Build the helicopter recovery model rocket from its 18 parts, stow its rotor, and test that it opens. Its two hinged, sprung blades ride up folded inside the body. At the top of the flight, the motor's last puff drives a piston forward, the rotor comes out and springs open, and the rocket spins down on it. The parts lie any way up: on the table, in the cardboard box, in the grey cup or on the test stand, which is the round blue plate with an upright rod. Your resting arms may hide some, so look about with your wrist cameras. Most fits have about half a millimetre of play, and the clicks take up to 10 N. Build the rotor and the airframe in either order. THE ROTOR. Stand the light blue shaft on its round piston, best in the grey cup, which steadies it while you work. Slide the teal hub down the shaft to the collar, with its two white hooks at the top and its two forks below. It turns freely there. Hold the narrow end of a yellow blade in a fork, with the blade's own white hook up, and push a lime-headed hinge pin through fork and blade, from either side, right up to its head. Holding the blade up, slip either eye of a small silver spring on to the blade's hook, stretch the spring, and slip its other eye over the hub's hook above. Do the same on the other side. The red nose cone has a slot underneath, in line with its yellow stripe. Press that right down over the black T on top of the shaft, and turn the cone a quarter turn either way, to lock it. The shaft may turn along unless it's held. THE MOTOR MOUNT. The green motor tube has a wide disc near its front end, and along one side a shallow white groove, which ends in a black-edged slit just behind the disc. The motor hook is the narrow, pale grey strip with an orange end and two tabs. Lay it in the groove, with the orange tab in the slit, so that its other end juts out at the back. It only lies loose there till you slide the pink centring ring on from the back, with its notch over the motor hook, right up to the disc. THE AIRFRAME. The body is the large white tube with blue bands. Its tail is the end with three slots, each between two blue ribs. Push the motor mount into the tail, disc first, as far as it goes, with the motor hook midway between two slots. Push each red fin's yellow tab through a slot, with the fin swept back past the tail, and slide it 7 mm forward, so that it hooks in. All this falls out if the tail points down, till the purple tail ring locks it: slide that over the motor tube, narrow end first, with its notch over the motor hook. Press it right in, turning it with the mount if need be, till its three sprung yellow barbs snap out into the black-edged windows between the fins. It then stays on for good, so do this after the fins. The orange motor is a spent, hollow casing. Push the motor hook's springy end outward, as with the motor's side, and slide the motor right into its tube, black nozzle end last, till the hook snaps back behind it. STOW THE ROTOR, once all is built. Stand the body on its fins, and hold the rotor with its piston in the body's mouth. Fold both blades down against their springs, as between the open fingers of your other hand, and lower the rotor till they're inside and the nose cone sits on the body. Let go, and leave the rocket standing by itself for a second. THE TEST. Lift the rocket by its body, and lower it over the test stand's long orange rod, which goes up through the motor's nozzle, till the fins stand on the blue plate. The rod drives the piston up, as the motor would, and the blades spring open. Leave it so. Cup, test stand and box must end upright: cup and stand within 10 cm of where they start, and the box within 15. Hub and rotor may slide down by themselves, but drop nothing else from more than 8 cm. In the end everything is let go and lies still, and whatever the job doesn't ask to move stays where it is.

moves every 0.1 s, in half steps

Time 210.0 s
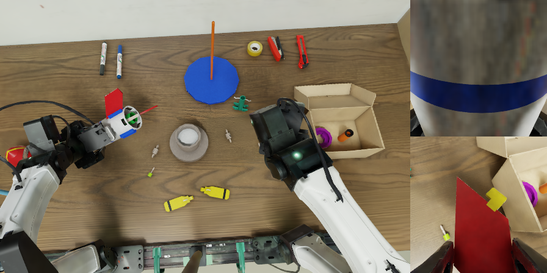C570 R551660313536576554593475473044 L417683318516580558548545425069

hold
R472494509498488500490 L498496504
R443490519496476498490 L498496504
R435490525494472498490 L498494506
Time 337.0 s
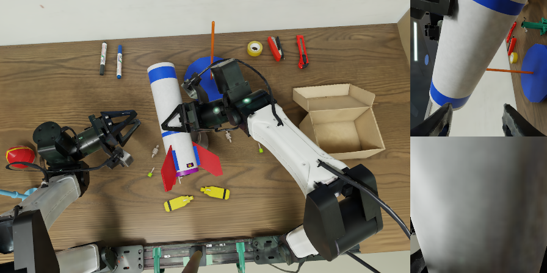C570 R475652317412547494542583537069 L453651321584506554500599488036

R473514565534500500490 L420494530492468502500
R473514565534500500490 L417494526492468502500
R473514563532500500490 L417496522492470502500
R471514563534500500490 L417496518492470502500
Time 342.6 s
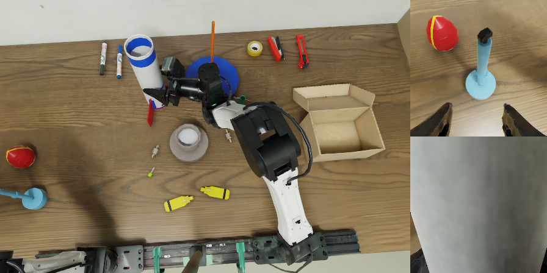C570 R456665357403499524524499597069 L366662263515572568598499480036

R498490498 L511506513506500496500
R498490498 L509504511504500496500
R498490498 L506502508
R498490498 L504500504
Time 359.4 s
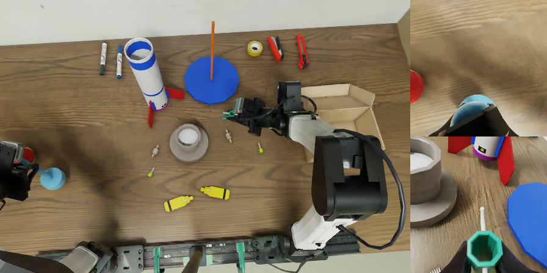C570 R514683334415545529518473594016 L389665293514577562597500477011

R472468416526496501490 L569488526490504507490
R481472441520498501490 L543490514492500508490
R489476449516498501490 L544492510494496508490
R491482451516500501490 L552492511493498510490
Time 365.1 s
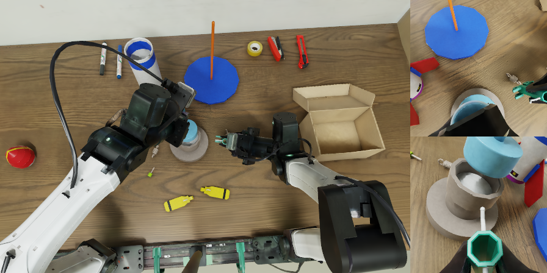C570 R509681315414539532515458590017 L485648321541570559584498445011

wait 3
L500498498502500498490
L498498496506496498490
L496498492506494498490
L496502492506494498490
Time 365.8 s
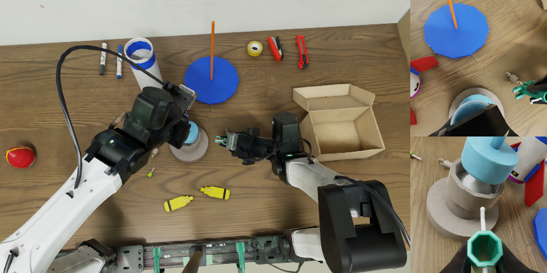C570 R509681315414539532515458590017 L485651321540570559584498446011

L494496496506496498490
L494494498506498498490
L496494498
L496496498502498500490
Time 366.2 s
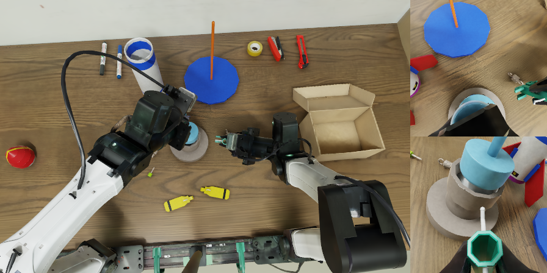C570 R509681315414539532515458590017 L485653321540569560585498447011

L496500500
L498502500
L498504500
hold
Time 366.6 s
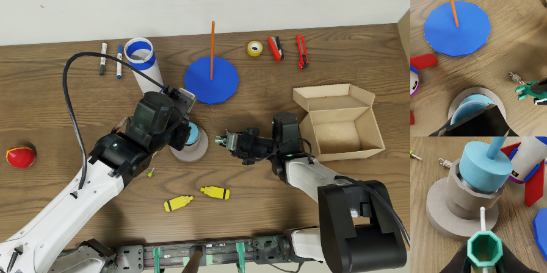C570 R509681315414539532515458590017 L485654321539569560585498447011

hold
hold
hold
hold
hold
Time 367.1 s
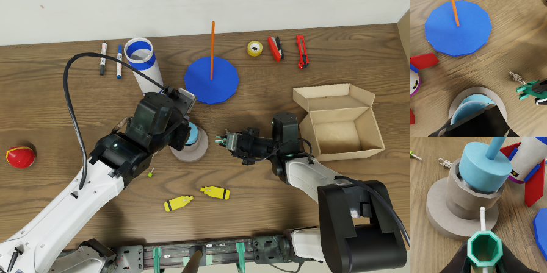C570 R509681315414539532515458590017 L485654321539569561585498447011

hold
L500496500
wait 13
L498502498498500502490
L498506496
L500512498
L500516500
L500522502
L498526502
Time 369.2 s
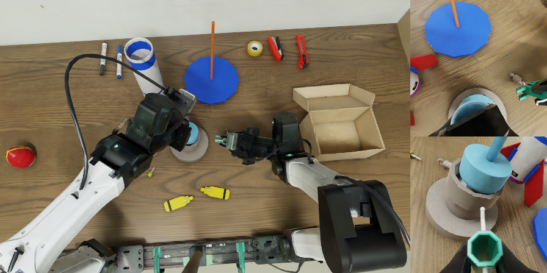C570 R509681315414539532515458590017 L485654321539569561585499447011

L498528500
L496530500496500504490
L496532498494500504490
L496536496494500504490
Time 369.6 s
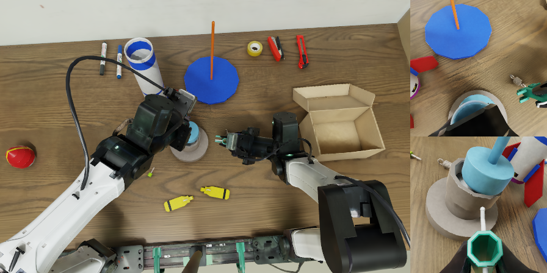C570 R509681315414539532515458590017 L485655321540567562585499447011

L496540496494500504490
L496538496494500504490
L496538498492500506490
L498538498492500506490
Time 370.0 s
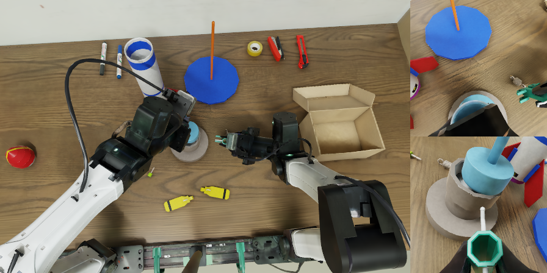C570 R509681315414539532515458590017 L485655321540566563585499447011

L498538498492500506490
L498538498492500506490
L498538498492500506490
L498538498492500506490
L498538498492500506490
L498538498492500506490
L498538498492500506490
L500500504498500502490
L504462508504500498490
L502456508500500500490
L500454508498500500490
L500464508500500500490
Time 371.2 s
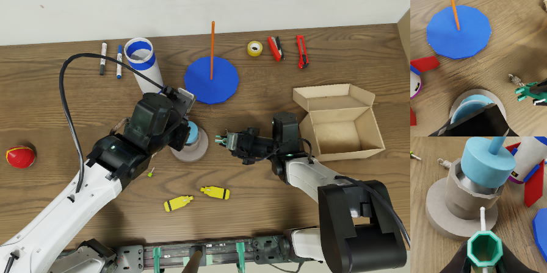C570 R509681315414539532515458590017 L485652321539568562585499447011

L500484504498500502490
L500496502496500502490
L500492506
L502490508
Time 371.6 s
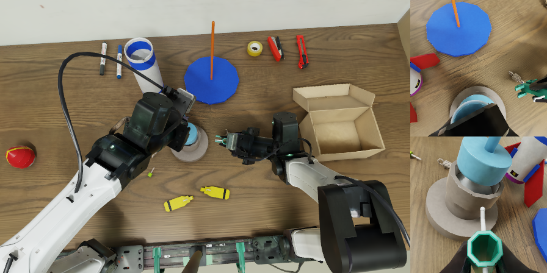C570 R509681315414539532515458590017 L485652320539569561585499447011

L502490508
L502490508
L502490508
L502490508
L504490508
L504496506
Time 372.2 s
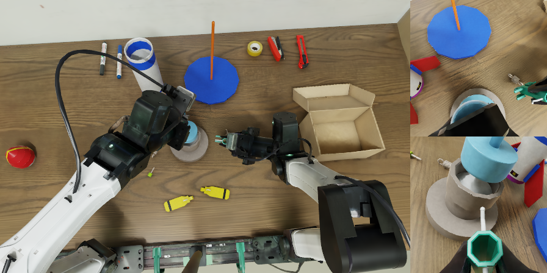C570 R509681315414539532515458590017 L485650320539568562585499447011

L502504504
L500508502
L500506500
hold
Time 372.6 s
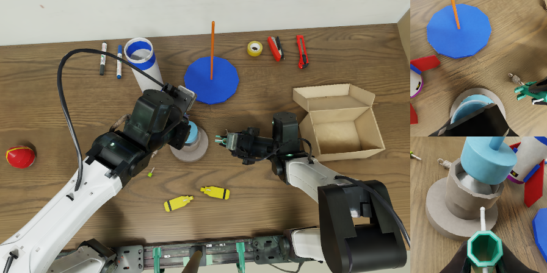C570 R509681315414539532515458590017 L485651321539569561585499447011

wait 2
L500506498
L500514496498502502490
L500520494
L500524494
L500528492
L500526494
L498524496498500502490
L498524496
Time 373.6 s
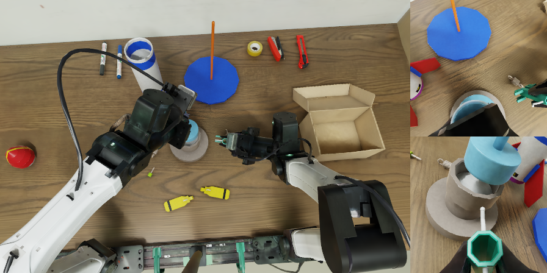C570 R509681315414539532515458590017 L485650321539568562585499447011

L498524494
L496526494
L496526494
L496526494
L498526494
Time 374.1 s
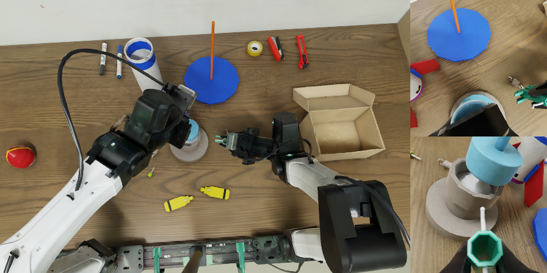C570 R509681315414539532515458590017 L485651321539568562585499447011

L496526494
L496518494
L498508498
hold
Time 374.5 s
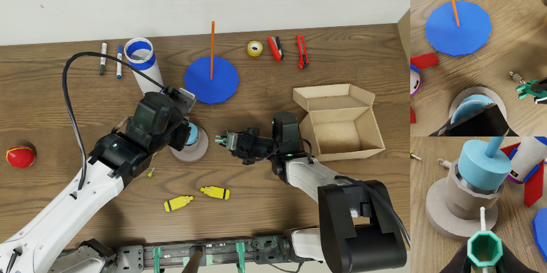C570 R509681315414539532515458590017 L485653321539570561585499447011

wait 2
L498502500
L498504502
L498510502
L498512500
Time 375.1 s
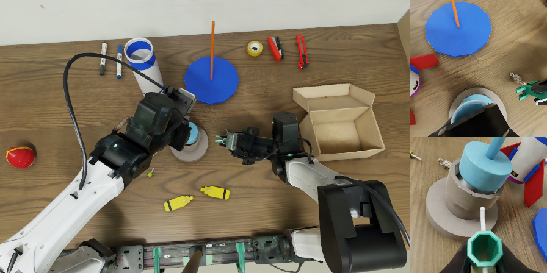C570 R509681315414539532515458590017 L485654321539569561585499447011

L498516500
L498518500
L498518500
L498518500
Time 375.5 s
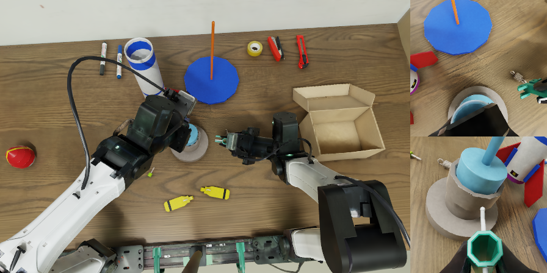C570 R509681315414539532515458590017 L485656321539569561585499447011

L500518502
L500516502
L500514500
L500510500
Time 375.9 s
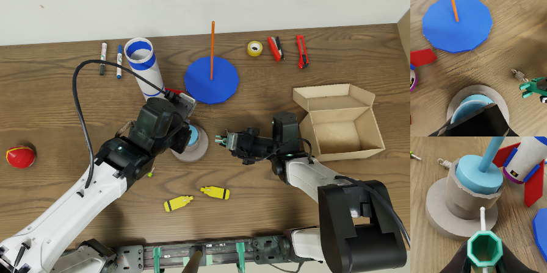C570 R509681315414539532515458590017 L485659321539569561585499447011

L500506500
hold
hold
hold
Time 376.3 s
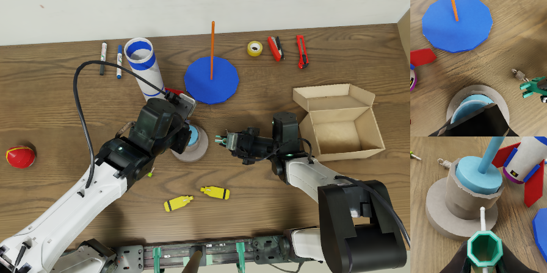C570 R509681315414539532515458590017 L485659321539569561585499447011

L500502500500500500517
L500502500500500500517
L500500500500500500513
hold
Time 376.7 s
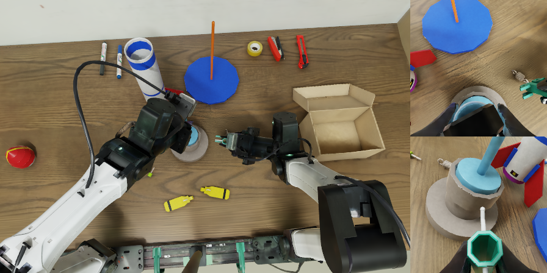C570 R509681315414539532515458590017 L485659321539569561585499447027

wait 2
L494488492
L491474486502500498500
L483448475506500496500
L478416465510500495500
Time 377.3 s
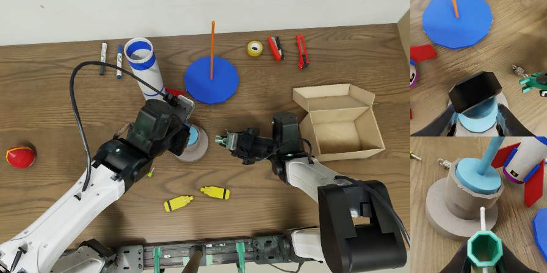C570 R509681315414539532515458590017 L483658318538570560585499447027

L480426469508500494500
L487448481506500496500
L493466490
L493472490502500498500
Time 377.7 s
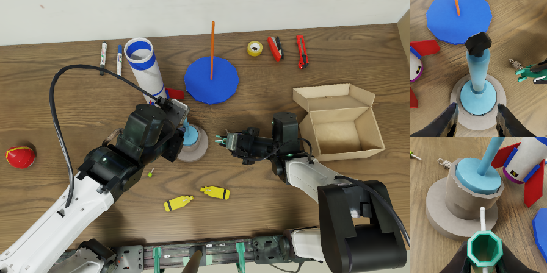C570 R509681315414539532515458590017 L481654314538571560585499448027

L494470494
L496468496506500496500
L498468500506500496500
L498468500506500496500
L498470500506500496500
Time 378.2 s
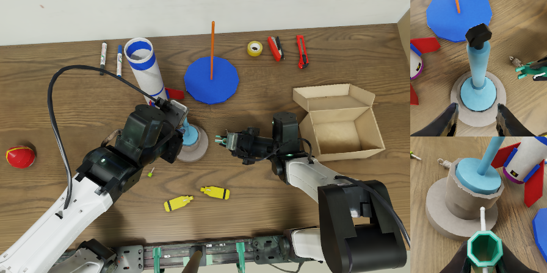C570 R509681315414539532515458590017 L480654313538571559585499448027

L498470500506500496500
L498470502506500496500
L500476504
L502482504
